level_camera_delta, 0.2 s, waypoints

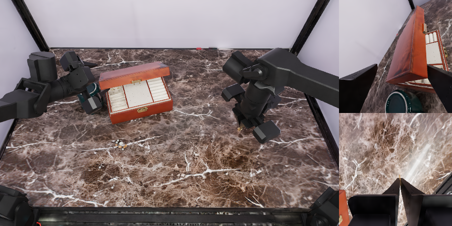R 218 591 370, 0 100 0, 44 0 -90, 0. L -221 547 521, 59 41 70, 45 56 -70, 82. Camera 721, 0 82 58, 100 0 0

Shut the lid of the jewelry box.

R500500500500500500500 L505512492504505506501
